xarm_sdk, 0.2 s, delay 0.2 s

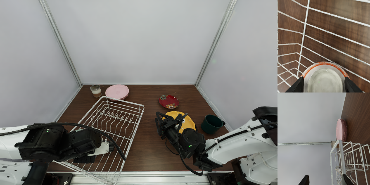R 228 -91 163, 88 47 -1, -1 0 -100, 44. L 119 203 93, 44 -14 -89, -90 1 -44, 58. Camera -87 6 582, 77 0 -63, 0 -100 0
right.set_servo_cartesian([228.3, -90.7, 163.4, -90.3, 0.4, -62.0])
right.set_gripper_position(400)
left.set_servo_cartesian([118.7, 203.3, 93.3, -153.5, -7.2, -93.9])
left.set_gripper_position(532)

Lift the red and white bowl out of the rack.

right.set_servo_cartesian([228.2, -90.8, 163.2, -90.3, 0.4, -62.0])
right.set_gripper_position(399)
left.set_servo_cartesian([119.1, 198.5, 91.8, -154.3, -7.6, -94.4])
left.set_gripper_position(59)
